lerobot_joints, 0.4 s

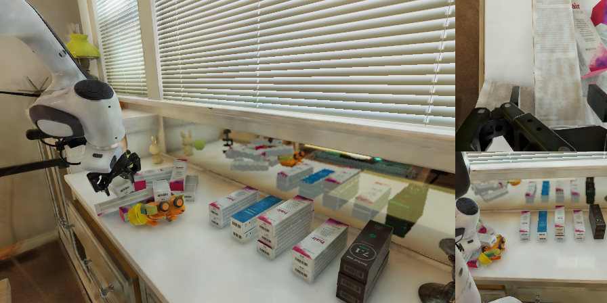R joints 37 4 -3 -146 78 163 47, 431 278 77, 20 48 -86, 97 1 23, 74. Camera 215 -469 388, 63 72 -28, 75 -66 -2
{"j1.pos": 36.8, "j2.pos": 3.8, "j3.pos": -3.5, "j4.pos": -145.7, "j5.pos": 77.8, "j6.pos": 163.2, "j7.pos": 47.4, "grip.pos": 84}

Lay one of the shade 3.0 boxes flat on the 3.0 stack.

{"j1.pos": 37.1, "j2.pos": 3.9, "j3.pos": -3.3, "j4.pos": -145.4, "j5.pos": 80.9, "j6.pos": 163.8, "j7.pos": 44.4, "grip.pos": 39}
